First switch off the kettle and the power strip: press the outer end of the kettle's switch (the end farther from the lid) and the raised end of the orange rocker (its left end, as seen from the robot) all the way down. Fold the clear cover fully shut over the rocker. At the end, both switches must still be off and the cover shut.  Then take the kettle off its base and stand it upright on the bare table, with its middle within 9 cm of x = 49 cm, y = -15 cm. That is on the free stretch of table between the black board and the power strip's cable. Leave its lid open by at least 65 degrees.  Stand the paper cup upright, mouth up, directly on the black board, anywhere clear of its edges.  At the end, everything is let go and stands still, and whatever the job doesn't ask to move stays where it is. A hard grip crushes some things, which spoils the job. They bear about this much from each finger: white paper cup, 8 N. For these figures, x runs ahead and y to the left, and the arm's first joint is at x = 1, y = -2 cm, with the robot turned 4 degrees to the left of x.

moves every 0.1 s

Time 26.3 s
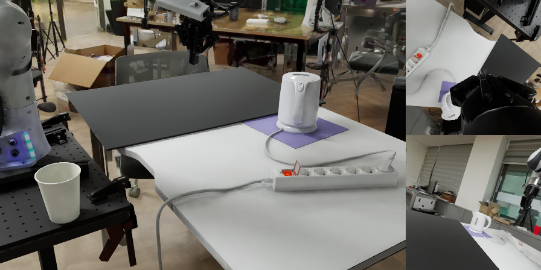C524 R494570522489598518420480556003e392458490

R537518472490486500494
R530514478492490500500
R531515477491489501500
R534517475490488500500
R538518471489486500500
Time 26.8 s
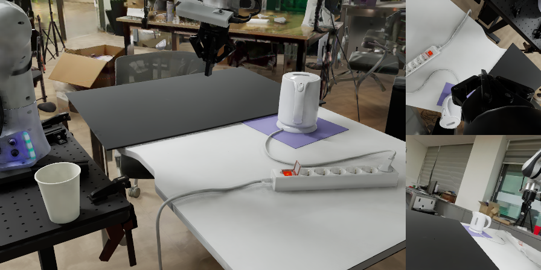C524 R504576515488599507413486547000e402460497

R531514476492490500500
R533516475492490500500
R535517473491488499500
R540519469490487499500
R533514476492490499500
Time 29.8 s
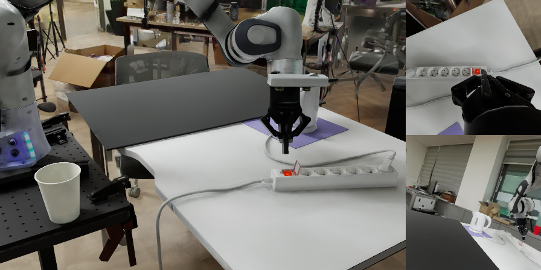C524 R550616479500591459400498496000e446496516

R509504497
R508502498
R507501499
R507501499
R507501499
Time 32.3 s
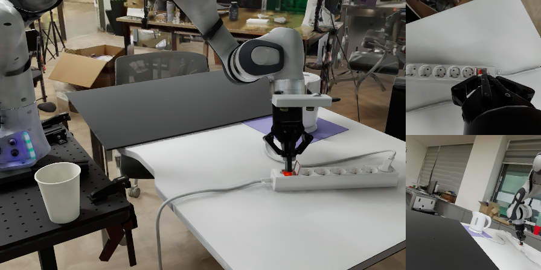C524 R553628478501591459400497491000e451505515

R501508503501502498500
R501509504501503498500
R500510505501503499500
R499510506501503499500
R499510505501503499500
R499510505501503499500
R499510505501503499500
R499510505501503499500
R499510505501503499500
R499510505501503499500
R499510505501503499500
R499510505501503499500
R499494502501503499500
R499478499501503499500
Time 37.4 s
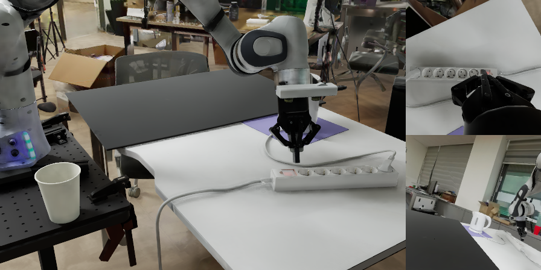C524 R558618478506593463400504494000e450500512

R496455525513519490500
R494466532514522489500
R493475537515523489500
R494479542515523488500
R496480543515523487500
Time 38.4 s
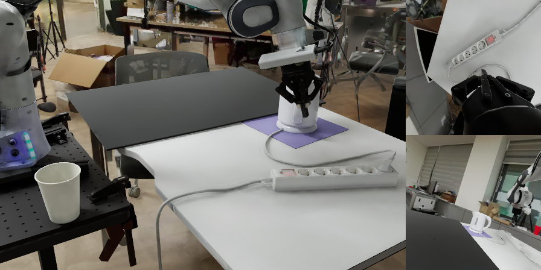C524 R567598503527596487416530546000e441489514

R494478539516523487500
R494479538516523488500
R494479537516523488500
R494480535516523488500
R494481533515523488500
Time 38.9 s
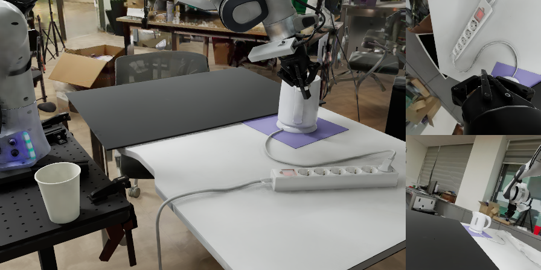C524 R571590518541591496437532571000e437486517

R493483530515523488500
R493484529515523488500
R493486528515523488500
R494487527515523488500
R496489531514523487500
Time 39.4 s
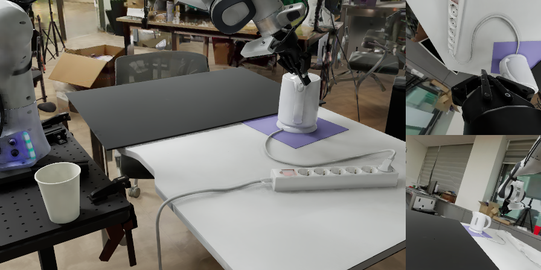C524 R573584530555583499462526589000e433485524

R498491534514523487500
R501496536514523487500
R503500535514522487500
R502502521509517490500
R504502517508516491500
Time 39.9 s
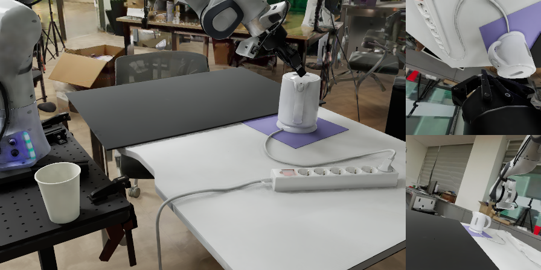C524 R573583545567575498487514598000e430490536

R507500514508516491500
R508499515508515491500
R507498512506511493500
R506498511505510493500
R506497509505509493500
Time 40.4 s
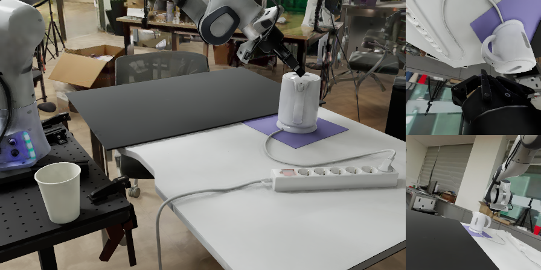C524 R574584550572570495500507600000e428496544

R506496508505509494500
R505496508504509494500
R505496508504508495500
R505496509504508495500
R504497509504508495500
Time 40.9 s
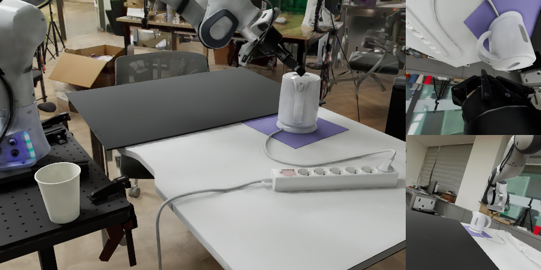C524 R575585553574566493507503600000e426501549

R504496506503506496500
R502496503502505497500
R502495501502503498500
R501494499502503498500
R501493499502503499500
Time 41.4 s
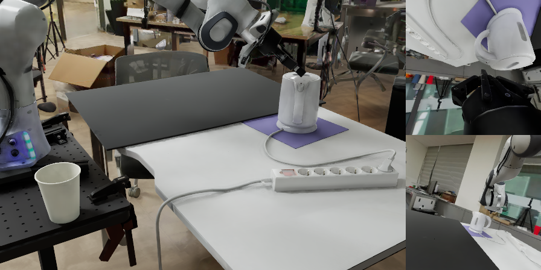C524 R576585555576565491511501599000e425504552

R501493499502503499500
R500494500
R499498501
R498501501
R499502500
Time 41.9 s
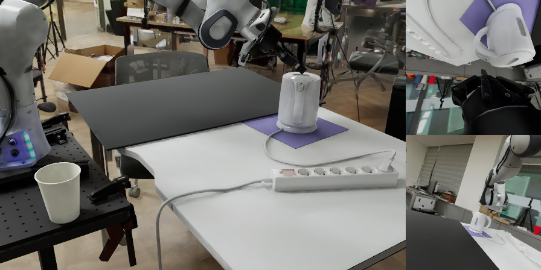C524 R576583555577564491513499599000e424504552

R499502499
hold
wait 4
R500510497
R499521493
R499528493
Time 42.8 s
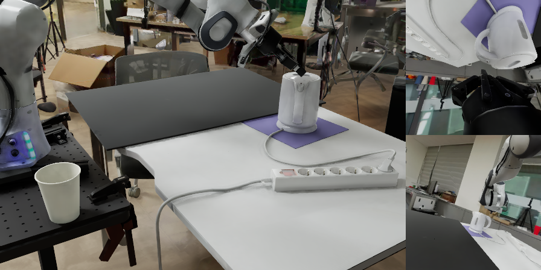C524 R576585554576564490514500599000e425505553

R500532494
R502527496
R503523499
R503519500
R502520501
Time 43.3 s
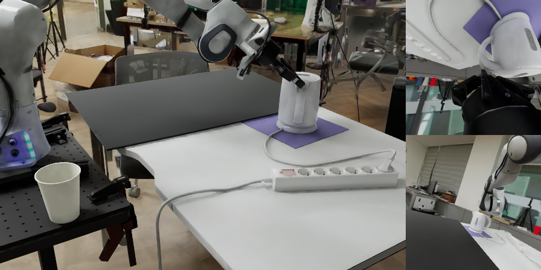C524 R575594551576564489514500599000e427509553

R500520499
R499519498
R498516498
R497511498
R497503495
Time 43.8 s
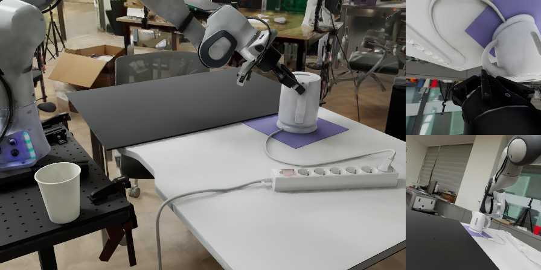C524 R575598549575565489516499599000e429510552

R497496492
R496489493
R494483496
R493484499
R491487500
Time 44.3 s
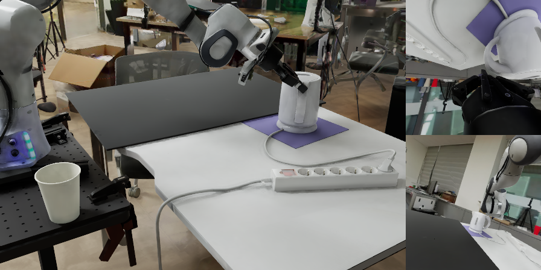C524 R577595547576564489516499599000e430509550

R491492499
R490495498
R490497499
R491497499
R492497500
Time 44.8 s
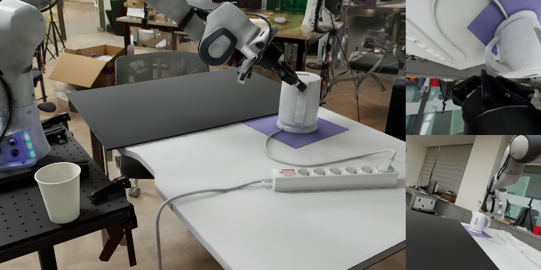C524 R575594547576564489515499599000e430507550

R494497501
R497498500
hold
R502500498
R502501498
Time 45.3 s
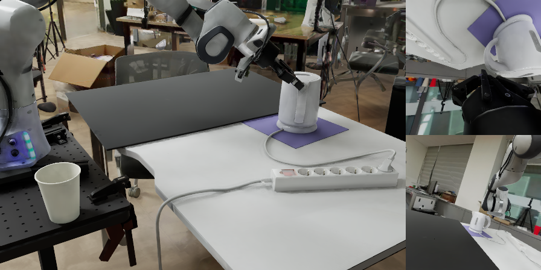C524 R574593547576565491513499599000e429504548

R502502499
R502501501
R502501501
R502501501
R502501501
R502501501
R502501501
R502501501
R502501501
R502501501
R502500501
R502500501
R502500501
hold
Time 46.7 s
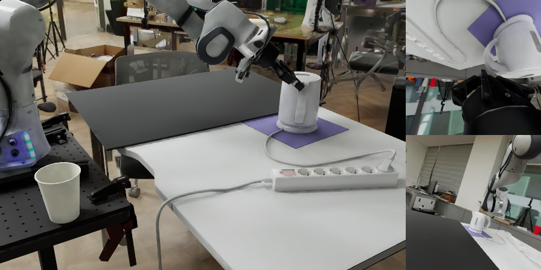C524 R574594547576564491513499599000e430505548

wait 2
R500499498
R500499498
R487502503500496496500
R473506509500490493500
R472509508500491495500
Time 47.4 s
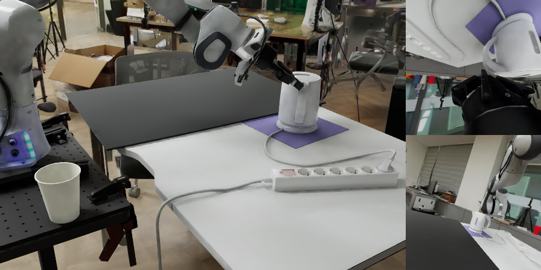C524 R573595549580559493509499600000e431505548

R471516508499490497540
R475516509499490498540
R487519509499492500537
R498523506500495501527
R511522503499497501518
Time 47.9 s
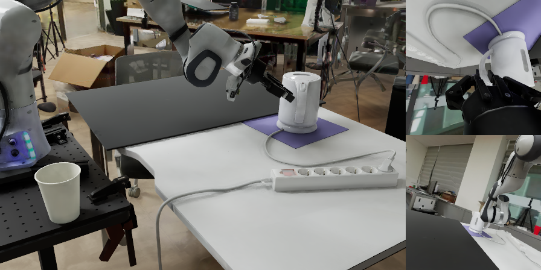C524 R568604551582557499502498600036e435507544

R519520503499497501509
R520516504499497500500
R520516504
R518514504
R517513505
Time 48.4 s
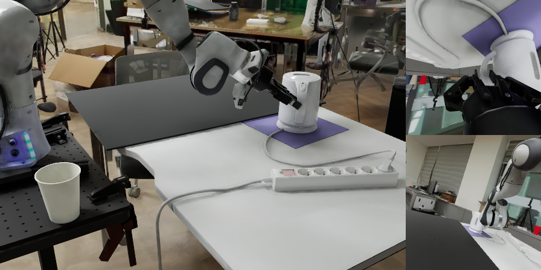C524 R574608550583556500501499600040e439513543

R514512505
R510509505
R509509504
R508509504
R509509504
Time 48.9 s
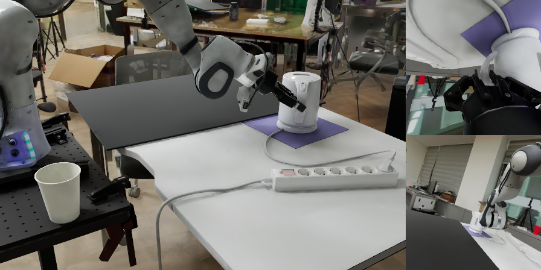C524 R577611551583555500500499600040e441517543

R509510504
R508509503
R506507503
R504506503
R502504503
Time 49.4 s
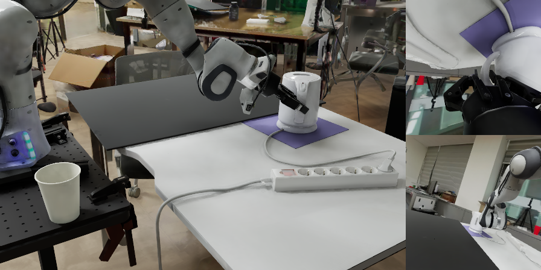C524 R579612551583555500500500600040e442520542

R501504503
R501504503
R500504503
R500503502
R500502501
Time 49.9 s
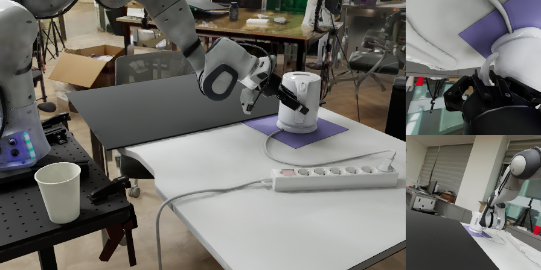C524 R580613552583556501500499600040e443520542

hold
hold
hold
R499499501
R499499501
R499498500
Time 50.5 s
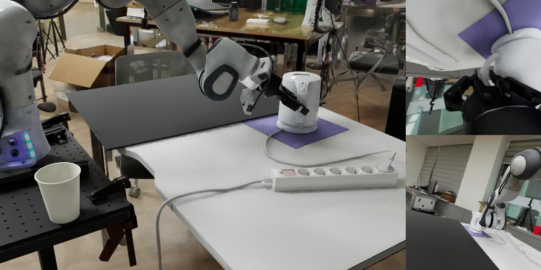C524 R580613552582557501499499600040e443520541

R499498500
R499498500
R499499500
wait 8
R498500499500500500460
R498500499500500500460
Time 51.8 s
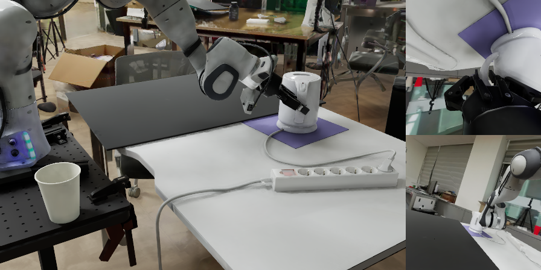C524 R580613552582557501499499600032e443520541

R498500499500500500463
R499500499500500500473
R499499499500500500473
R499499499500500500473
hold
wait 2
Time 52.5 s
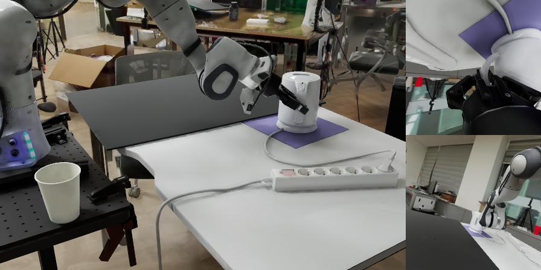C524 R580613552582557501499499600027e443519541

hold
R500491500
R501483500502500499490
R503475500502499498490
R506468501503497497490
